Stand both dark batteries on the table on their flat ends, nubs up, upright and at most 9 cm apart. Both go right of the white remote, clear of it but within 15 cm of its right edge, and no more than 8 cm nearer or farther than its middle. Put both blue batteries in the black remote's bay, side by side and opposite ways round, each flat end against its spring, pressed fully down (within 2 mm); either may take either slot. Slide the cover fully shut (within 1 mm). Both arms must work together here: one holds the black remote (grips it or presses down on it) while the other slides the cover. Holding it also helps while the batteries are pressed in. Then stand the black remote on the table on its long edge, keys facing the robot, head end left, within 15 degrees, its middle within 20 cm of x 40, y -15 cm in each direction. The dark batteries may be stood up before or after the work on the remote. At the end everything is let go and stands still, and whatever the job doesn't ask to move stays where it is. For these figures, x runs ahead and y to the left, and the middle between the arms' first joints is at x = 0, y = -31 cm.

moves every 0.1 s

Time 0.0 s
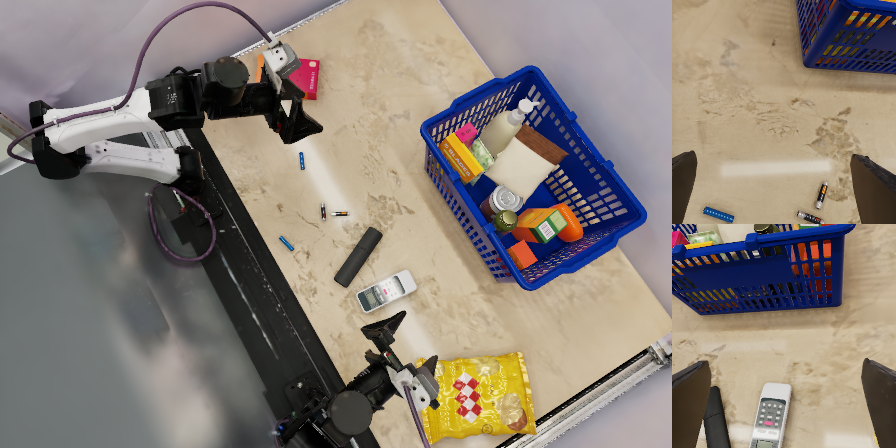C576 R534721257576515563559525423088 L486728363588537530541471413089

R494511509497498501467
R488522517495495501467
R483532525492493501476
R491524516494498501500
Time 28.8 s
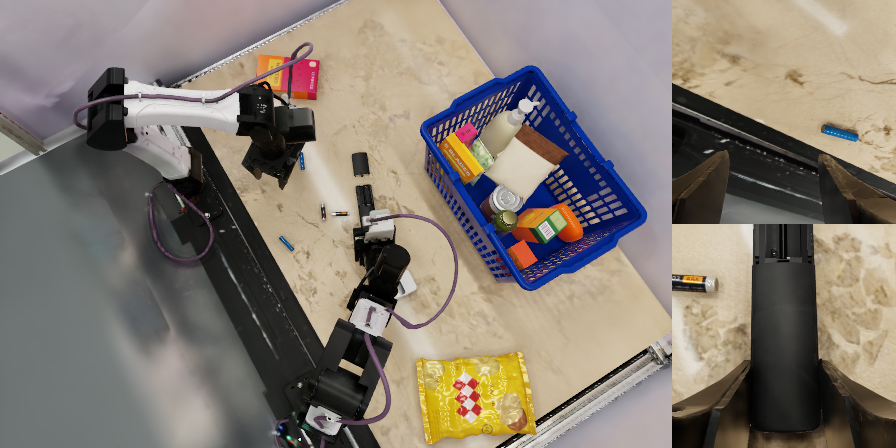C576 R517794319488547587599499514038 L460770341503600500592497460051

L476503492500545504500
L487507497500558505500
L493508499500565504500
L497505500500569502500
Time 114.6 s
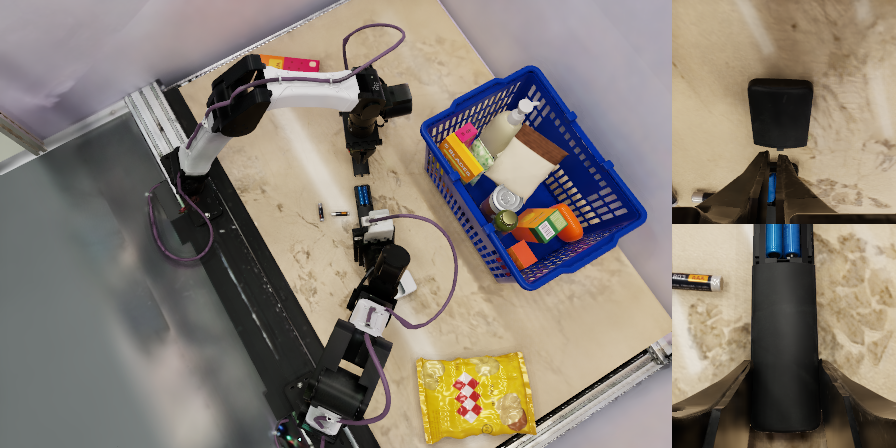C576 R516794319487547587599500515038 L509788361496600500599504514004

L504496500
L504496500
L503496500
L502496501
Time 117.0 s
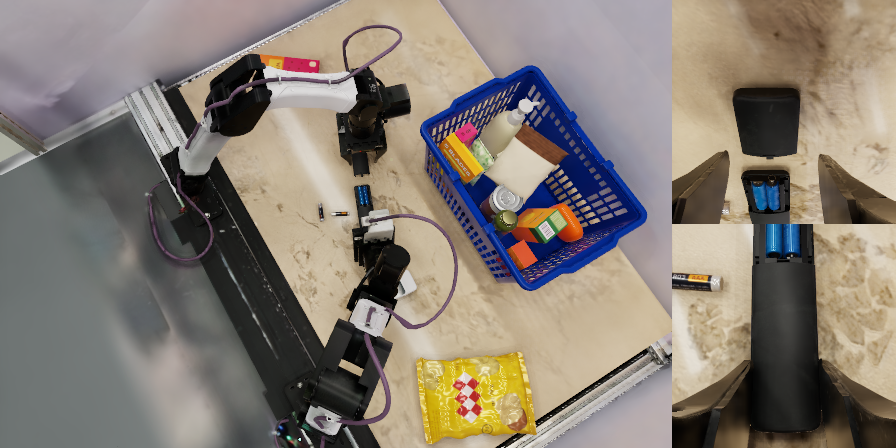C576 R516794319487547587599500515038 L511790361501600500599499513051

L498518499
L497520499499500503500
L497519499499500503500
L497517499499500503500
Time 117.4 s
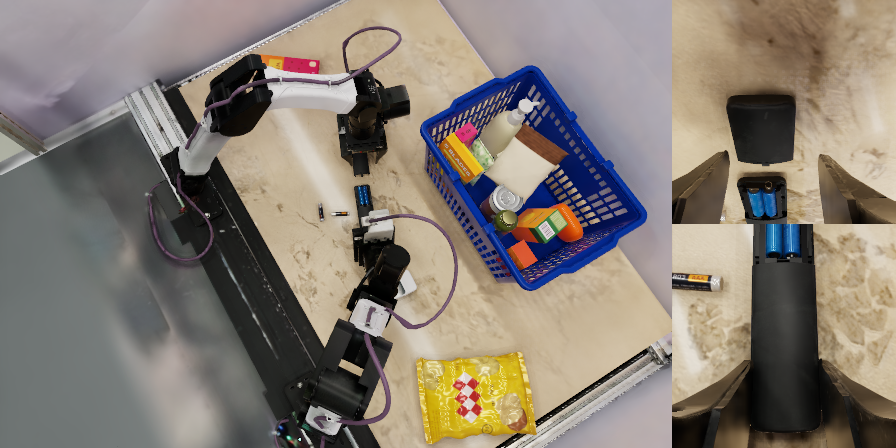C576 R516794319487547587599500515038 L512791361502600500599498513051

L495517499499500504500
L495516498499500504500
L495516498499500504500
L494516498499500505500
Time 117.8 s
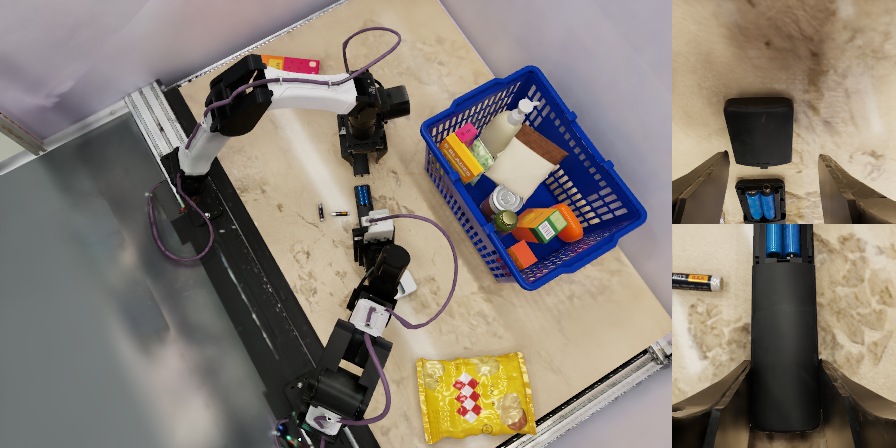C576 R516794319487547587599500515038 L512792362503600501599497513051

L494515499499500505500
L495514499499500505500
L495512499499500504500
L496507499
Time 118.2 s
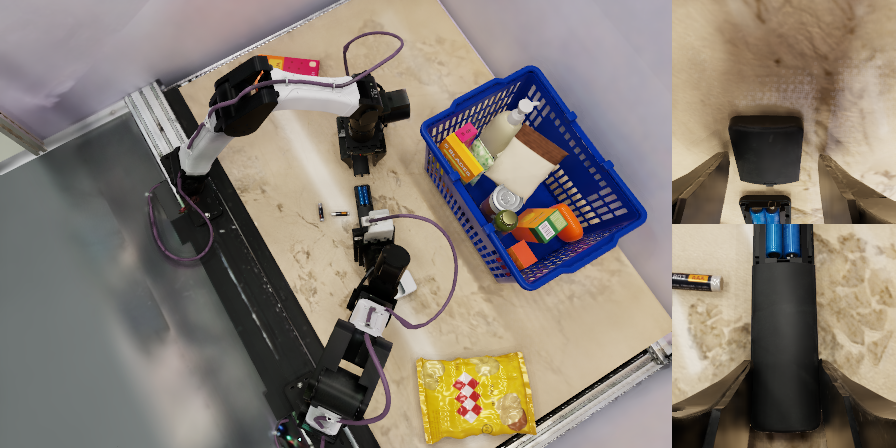C576 R516794319487547587599500515038 L511795361499600500599501513051

L498501499
hold
hold
hold
L500499500500500500460
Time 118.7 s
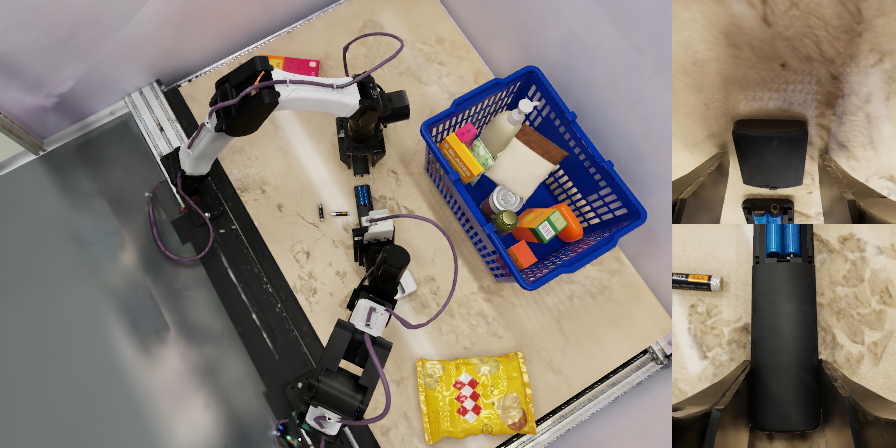C576 R516794319487547587599500515038 L510796361499600500599501513046

L500499500500500500460
L500499500500500500460
L500499500500500500463
L500499500500500500463
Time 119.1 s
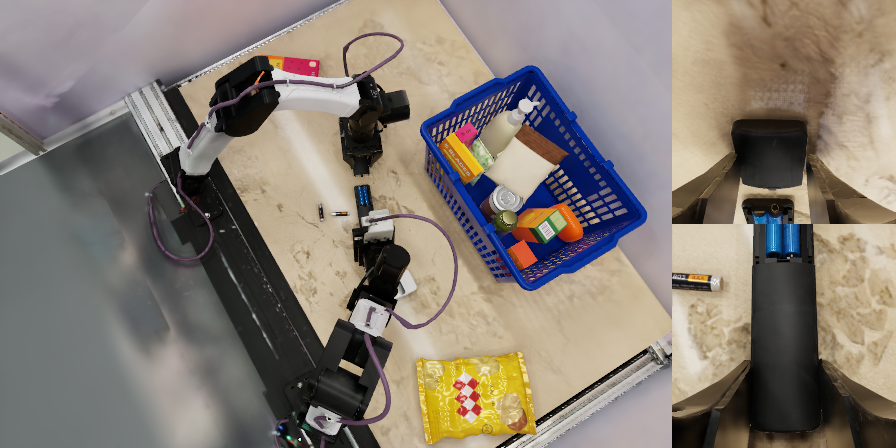C576 R516794319487547587599500515038 L510796361499600500599501513037

L500499500500500500463
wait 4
L500486499
L500474498
L500464483500500496490
L502456468501499492490
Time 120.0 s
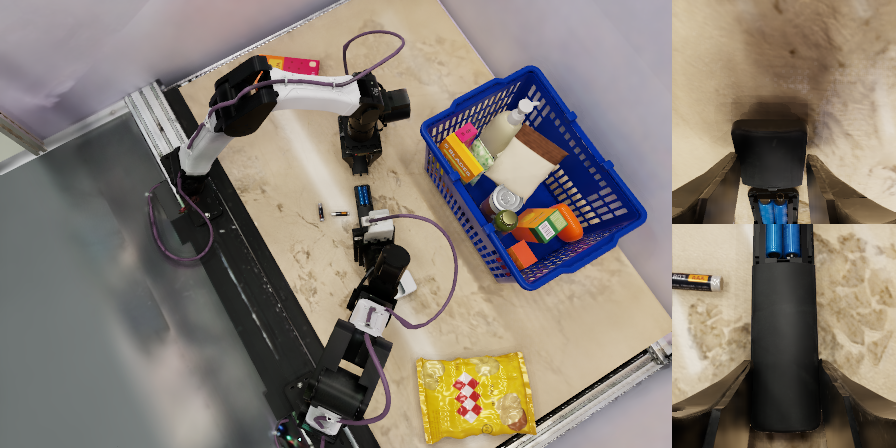C576 R516794319487547587599500515038 L510793360498600499599502513037

L502463459501499490490
L500474458501499490490
L499489468501497493490
L502498479500496494490
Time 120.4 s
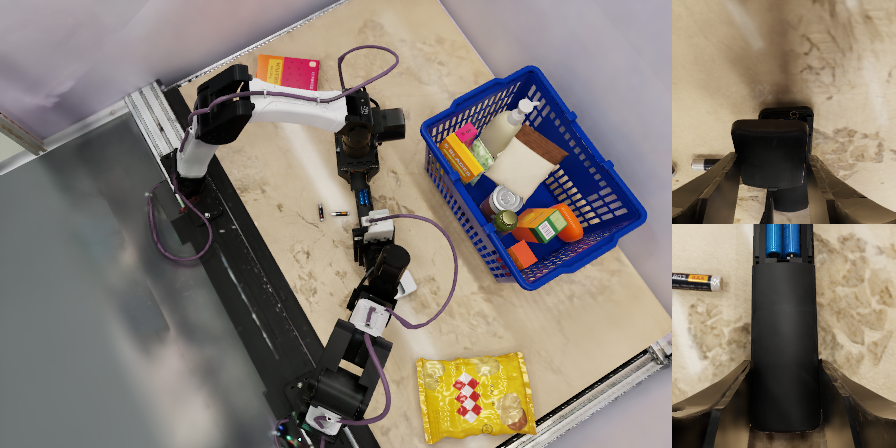C576 R516794319487547587599500515038 L508785348503600500599497511037

L506498485501496493490
L508498490501497492490
L509497493501498492490
L509498495501498492490
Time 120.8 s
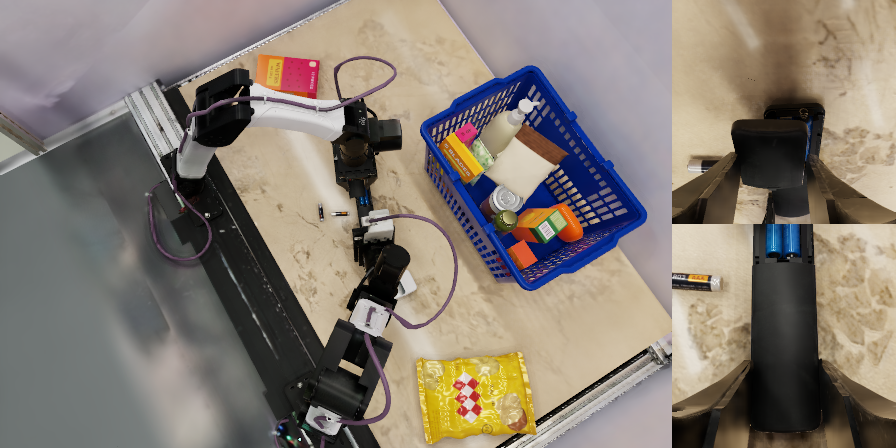C576 R516794319487547587599500515038 L508788344504600500599496513037

L509500497501498493490
L508501497501499494490
L509499496501499494490
L509497497500499494490
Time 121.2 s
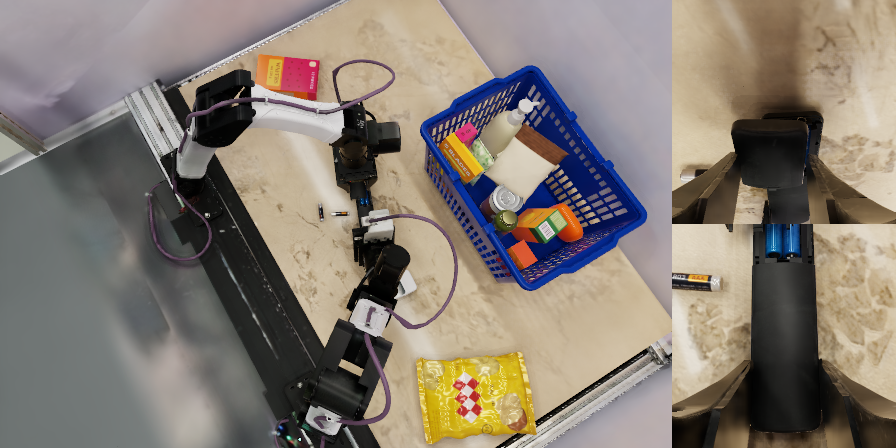C576 R516794319487547587599500515038 L508790344506600501599494514037

L507496497500499495490
L506495498500499495490
L506495498500500496490
L505495498500500496490
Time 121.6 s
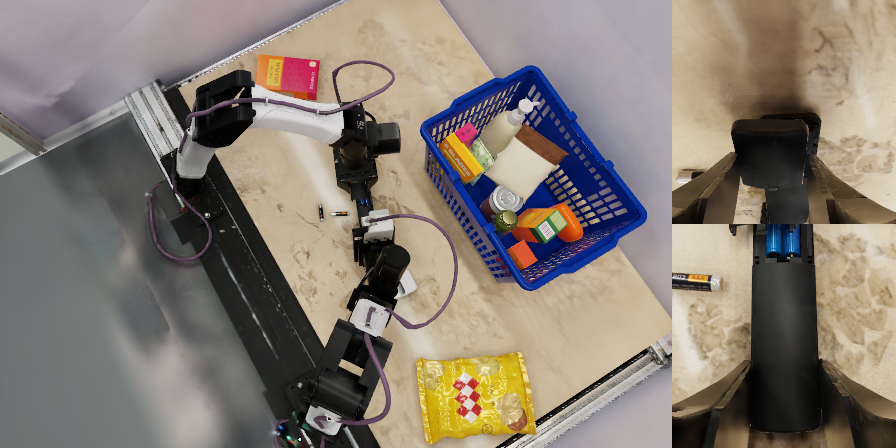C576 R516794319487547587599500515038 L508791344506600501599494514037

L505494498500500496490
L505494498500500496490
L504494498500500497490
L503495498
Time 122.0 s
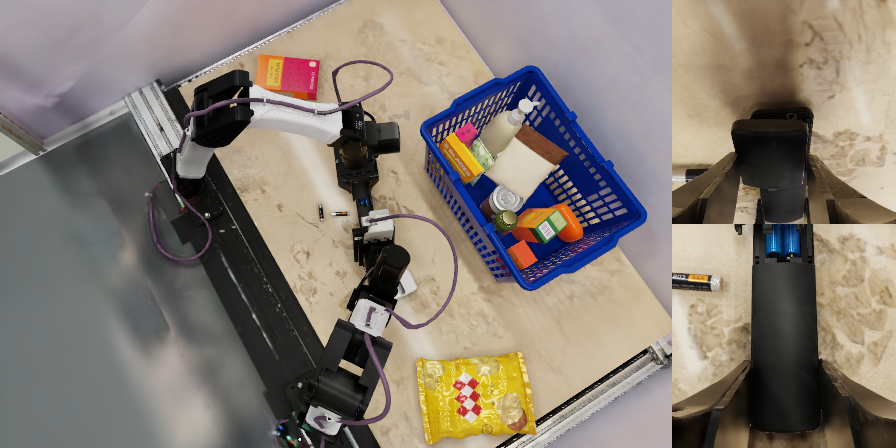C576 R516794319487547587599500515038 L510790344509600501599491514037

L501498499
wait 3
L499503500
L500506499
L500508499
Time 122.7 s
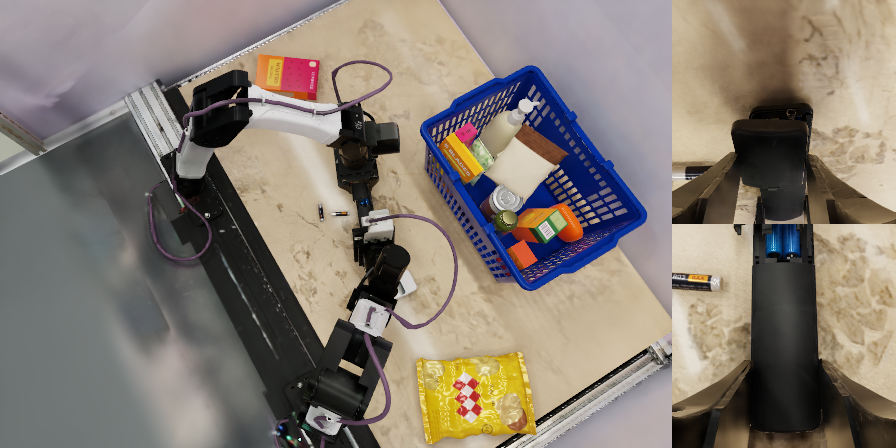C576 R516794319487547587599500515038 L509790344509600501598490514037

L501510499
L501511499
L501512499
L501511499
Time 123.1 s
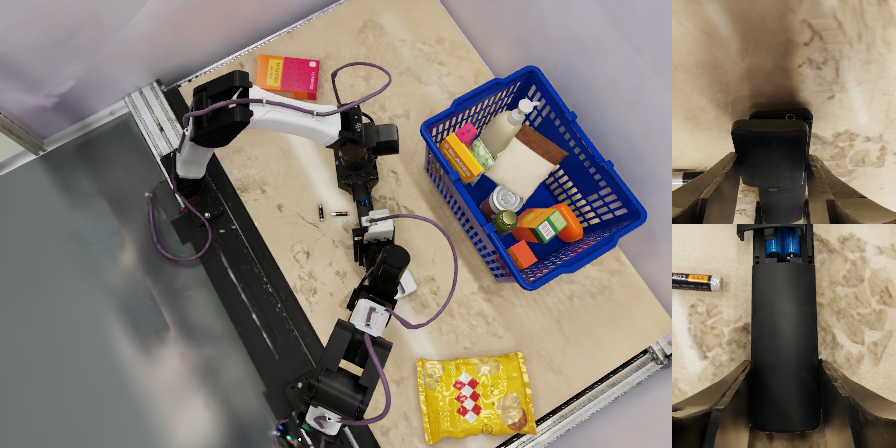C576 R516794319487547587599500515038 L510791343510599501598490514037

L500510499
L500509499
L499509499
L499509500
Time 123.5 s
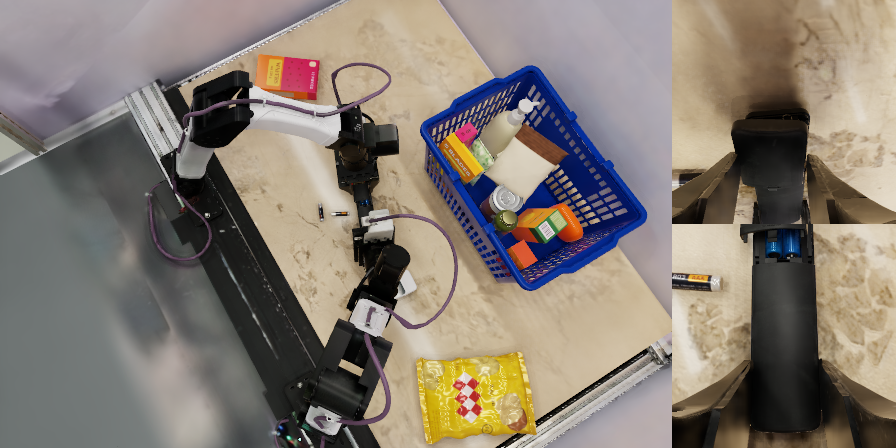C576 R516794319487547587599500515038 L510791343511599501598489514037

L498509500
L498509500
L498509500
L498508500
L499505500
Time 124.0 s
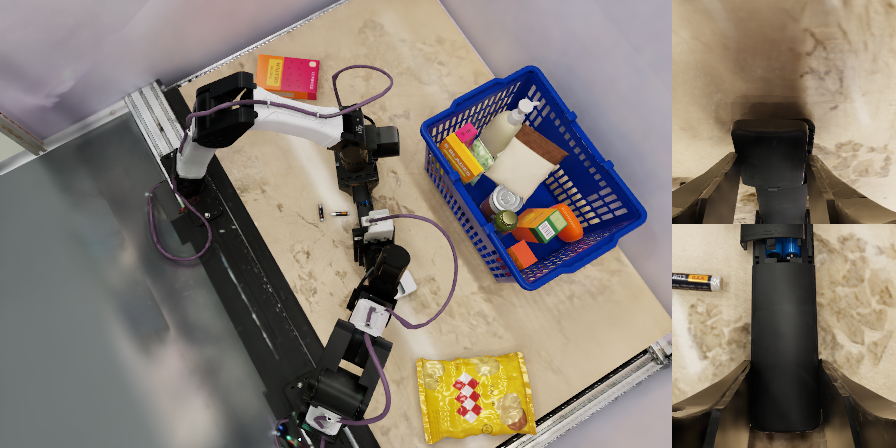C576 R516794319487547587599500515038 L510793343510600501598490515037

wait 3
L504498500500501498490
L507497501
L511496501500501496490
L513495502500501495490
L516494502501501495490
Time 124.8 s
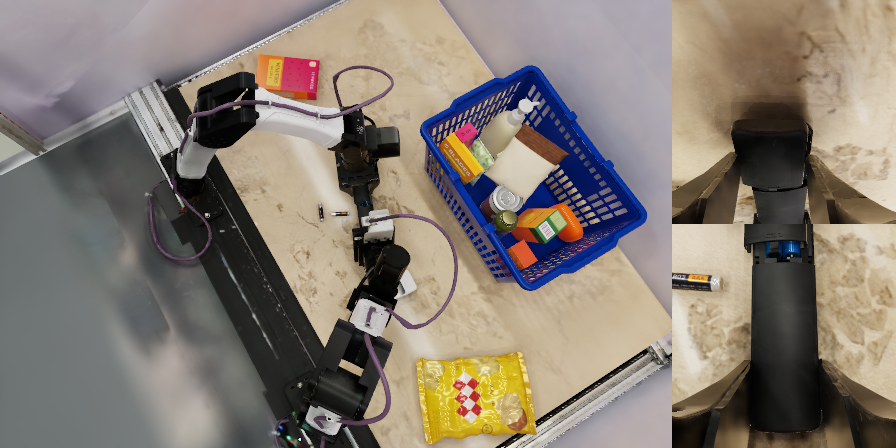C576 R516794319487547587599500515038 L510794343510600501598490515037

L518493503501501494490
L518493503501500495490
L518493503501500495490
L517492503500500497490
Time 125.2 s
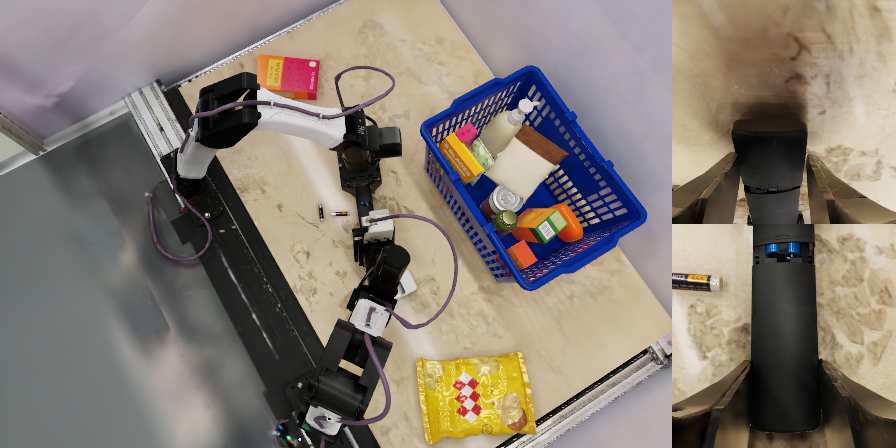C576 R516794319487547587599500515038 L512794343511599501598489515037

L517493503500501498490
L513495503500501501490
L509496502500500503490
L507496502
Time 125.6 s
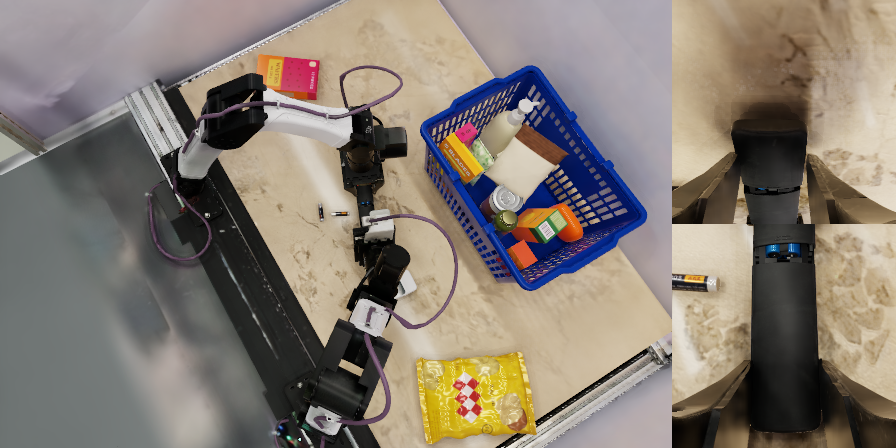C576 R517794319488547587599500514038 L512794343507600501599493514037

L505497501499500503490
L502498501499500504490
L500499501499500506490
L500499500499500505490
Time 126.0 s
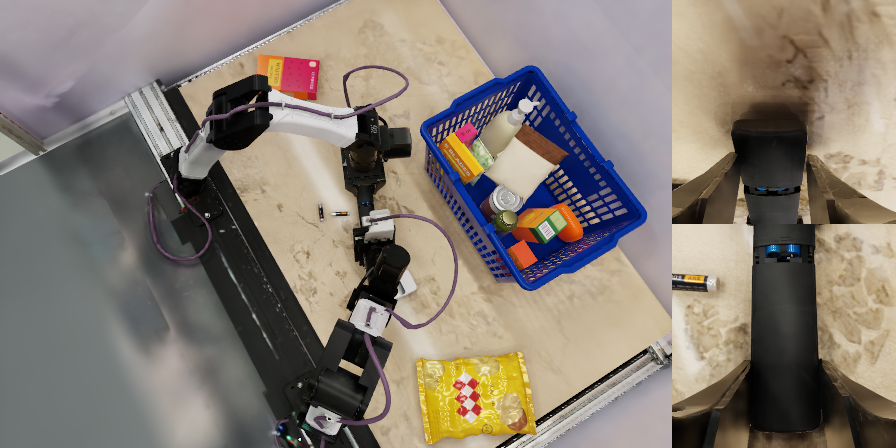C576 R517794319488547587599500514038 L512794343502600500599498514037

hold
hold
hold
hold
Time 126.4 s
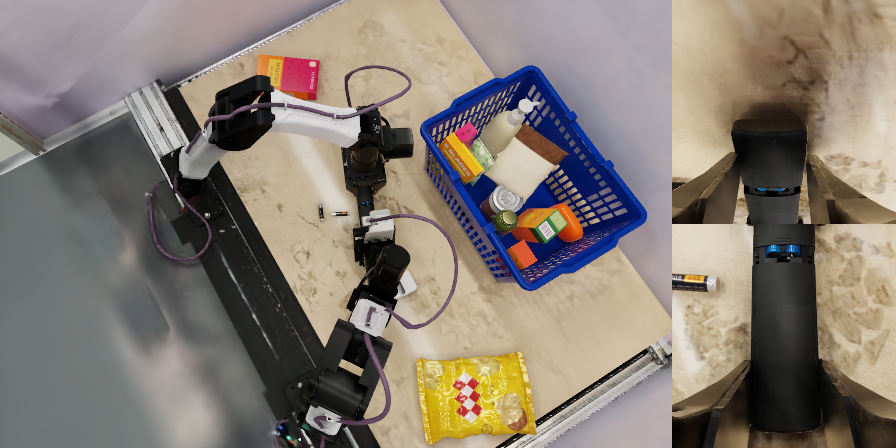C576 R517794319488547587599500514038 L512794343500600500599500514037

hold
hold
hold
hold
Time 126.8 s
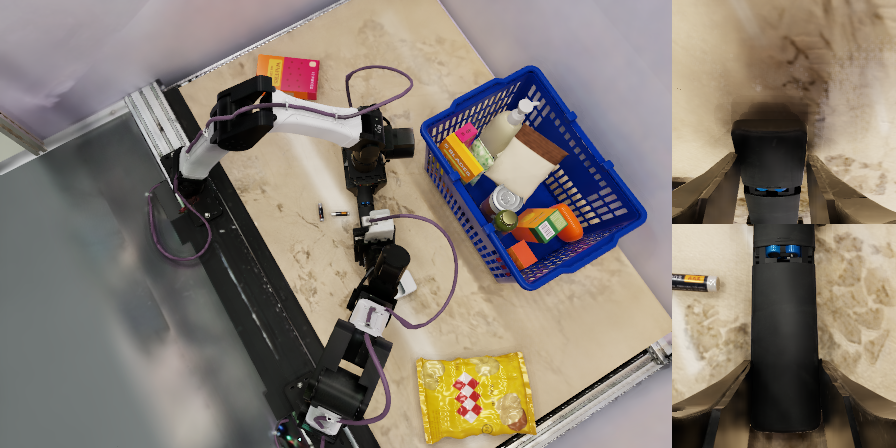C576 R517794319488547587599500514038 L512794343499600500599501514037

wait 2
L500499500500500500523
L499499500500500500523
L499499500500500500522
hold
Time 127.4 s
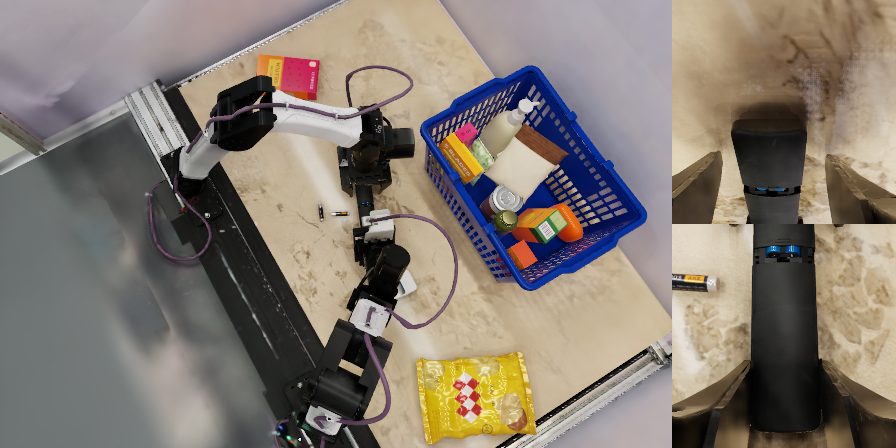C576 R517794319488547587599500514038 L512794343499600500599501514059

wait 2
L496491503
L494484507
L484484518
L477484529
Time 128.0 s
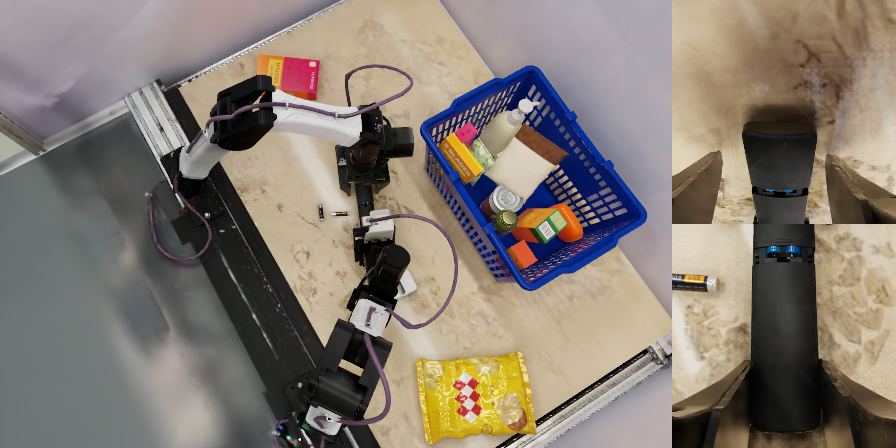C576 R517794319488547587599500514038 L510794345497600499599503514059

L479485528
L477491528
L476499523
L480508516501503499500
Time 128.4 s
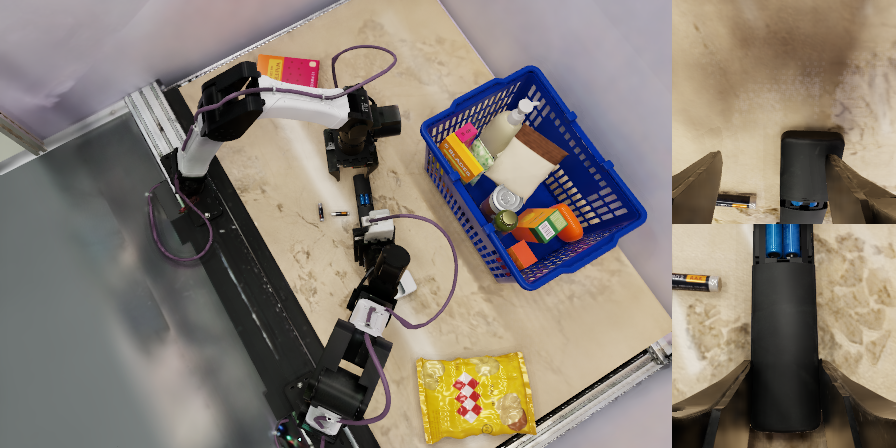C576 R516794319488547587599500514038 L504792352497600499599503516059

L490511510501503497500
L497508502501502497500
L499506496502502498500
L499506492
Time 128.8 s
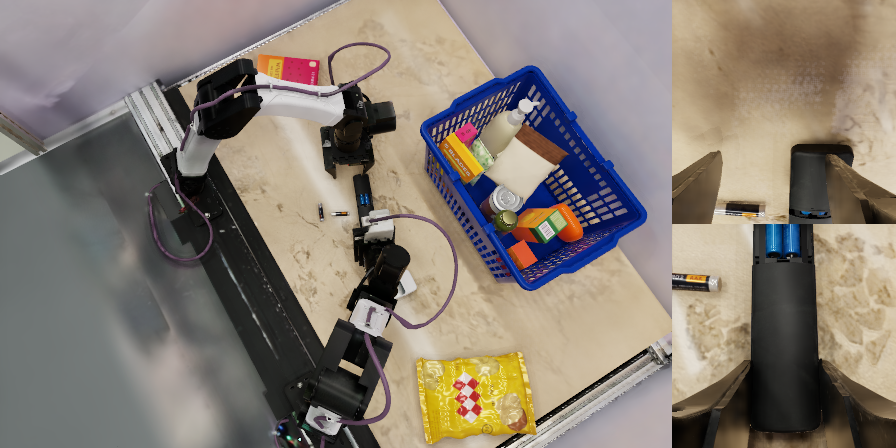C576 R516794319488547587599500514038 L503793354498600498599502515059

L499506491
L499506487
L499506484
R500495504501500500490 L498505479499500500500
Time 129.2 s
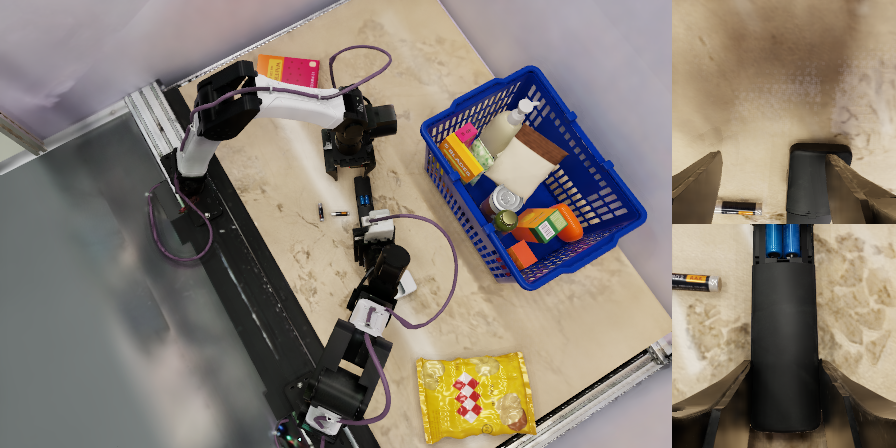C576 R516794319488547587599500514038 L503793353499600499599501514059

R500491507503500499490 L498505474496500499500
R499487511505500498490 L498505469493500499500
R499482514507500497490 L497504464491501499500
R499483514507500497490 L497505467491501500500
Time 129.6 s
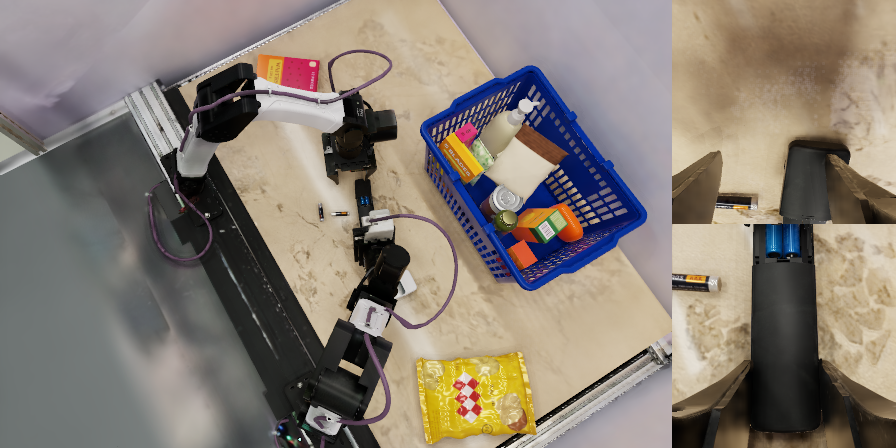C576 R516794319488547587599500514038 L504793351500600500599500516059

R499483514507500497490 L496505469491502500500
R499483514507500497490 L496506471491503500500
R499483514507500497490 L496505471491503500500
R500487510505500498490 L495506479493503500500
R500489508504500498490 L494507486495503500500
R500491507503500499490 L494507491496504501500
R500491507503500499490 L494507491496504501500
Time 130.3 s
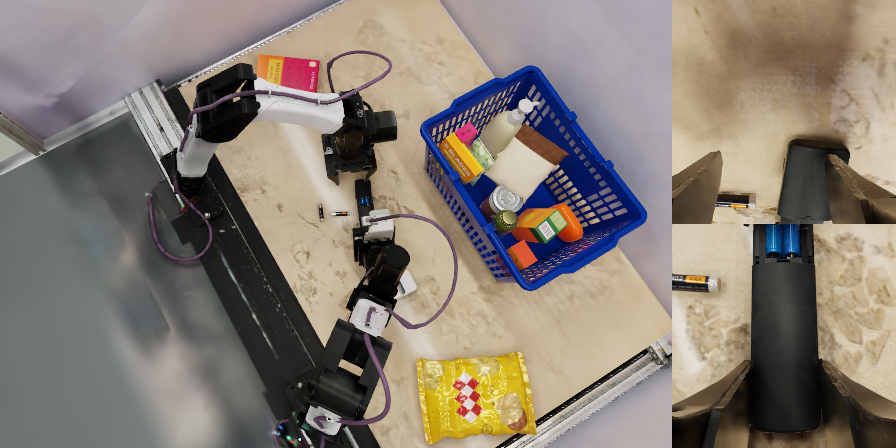C576 R516794319488547587599500514038 L504793350500600500599500517059

R500493505 L494507494497504501500
R500495504502500499490 L494507497498503501500
R500496503 L493508500498503501500
R500497502501500500490 L493508503499502501500
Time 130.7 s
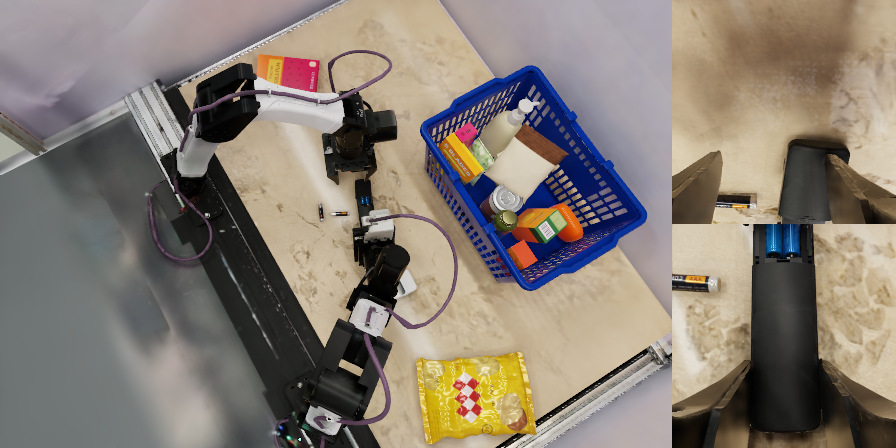C576 R516794319488547587599500514038 L504793350500600500599500516059

R500498501 L493508505500502501500
R500499500500500500490 L493508506
R500500500 L493508506
L493508505
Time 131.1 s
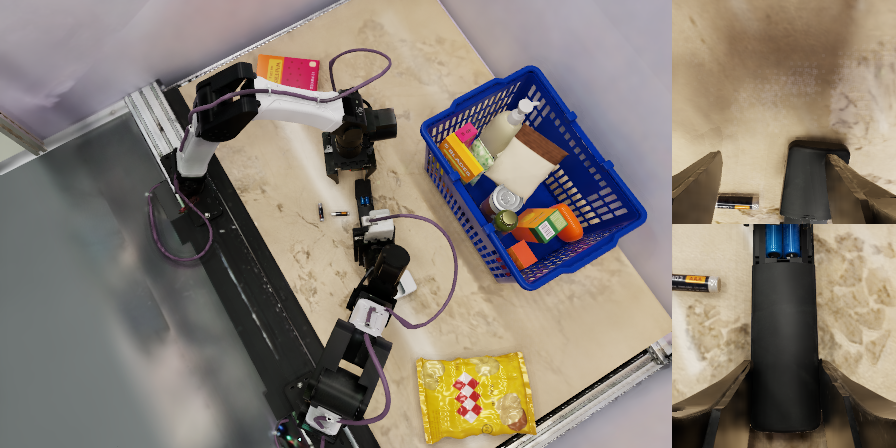C576 R516794319488547587599500514038 L504793351501600499599499514059

L493508503
L494507502
L494507502
L494507502
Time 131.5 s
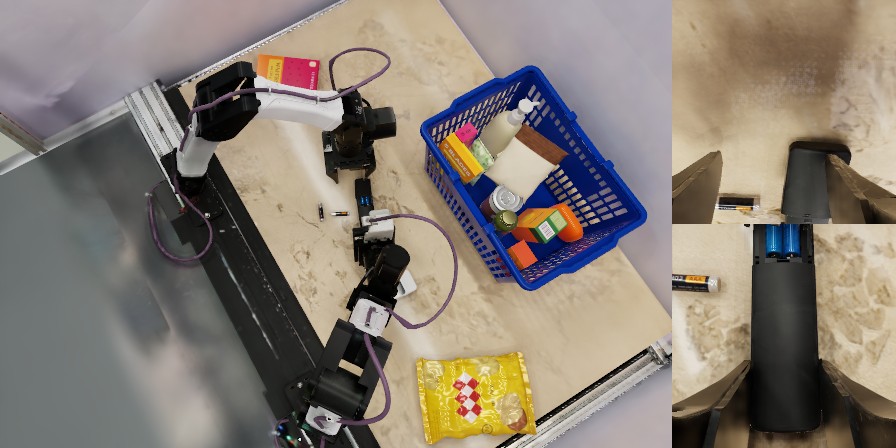C576 R516794319488547587599500514038 L504793351501600498599499514059

L494506502
L494506502502500502500
L494506502502500502500
L494506502502500502500
L495506498502500502500
L496505495502500502500
L497504491502500502500
L498504489502500502500
L499503486502500502500
L500503483502500502500
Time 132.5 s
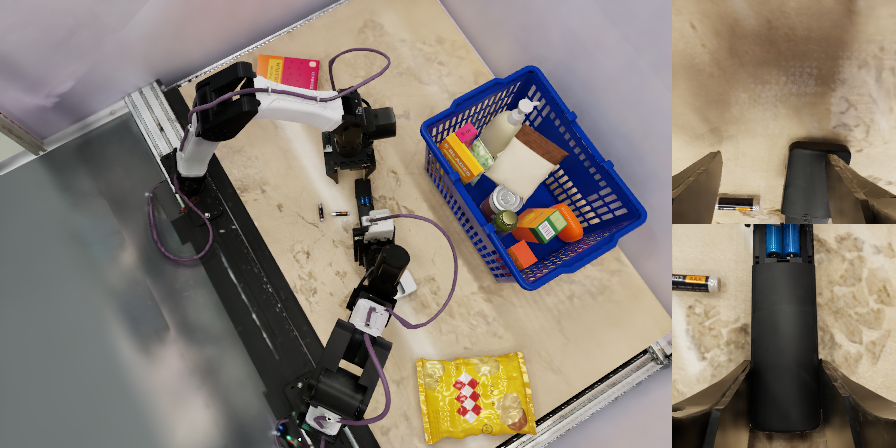C576 R516794319488547587599500514038 L504793351501600499599499514059

L500503483
L499503484
L499497486
L499490487
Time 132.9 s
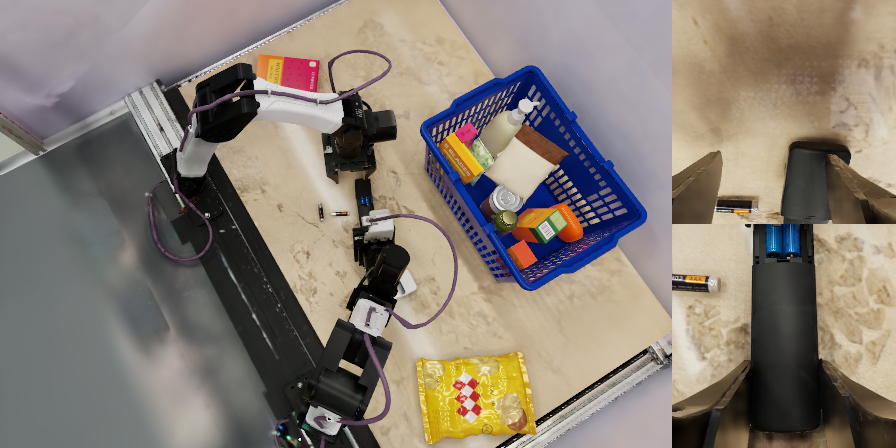C576 R516794319488547587599500514038 L504793351500600501599499515059

L499484489
L499478490
L506477489
L512477489
